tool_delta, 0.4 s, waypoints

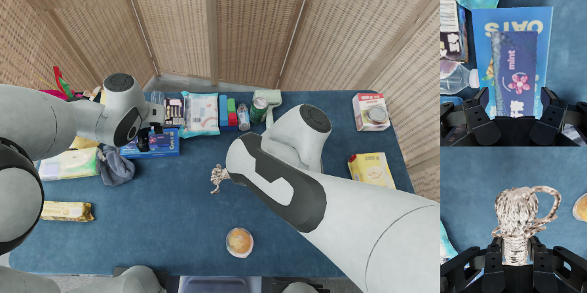R 55 694 213, -35 94 -2, 9 1 -100, 29. L -284 789 365, -9 100 -1, 6 0 -100, 70. Camera 852, -2 92 39, 100 2 0

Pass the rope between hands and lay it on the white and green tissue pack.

R405475525503501511480 L500500500500500500499
